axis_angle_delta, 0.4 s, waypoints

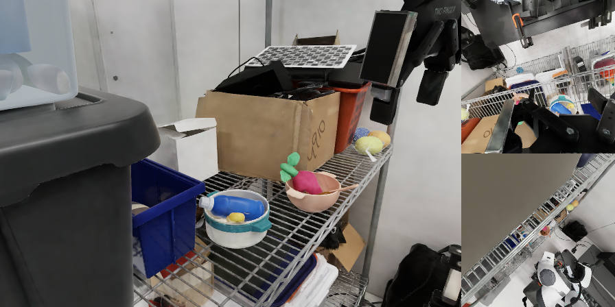R 437 -20 280, 7 -10 -99, 21 97 -8, 88. Camera 351 344 361, 65 -67 -36, -72 -69 -2

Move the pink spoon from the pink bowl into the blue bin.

position: 7.7 -13.2 -9.3; rotation: 0.92 0.39 0.03 4.5
